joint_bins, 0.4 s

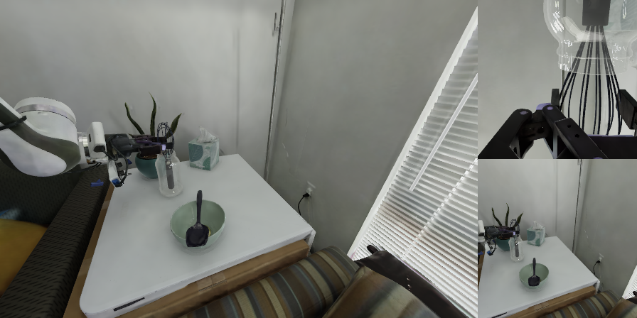R joints 23 48 5 -101 -127 114 152, 754 200 206, 93 -35 -11, 35 94 -1, 61. Camera 403 -303 439, 77 46 -45, 53 -84 5

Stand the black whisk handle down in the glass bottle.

127 129 129 129 128 128 128 59
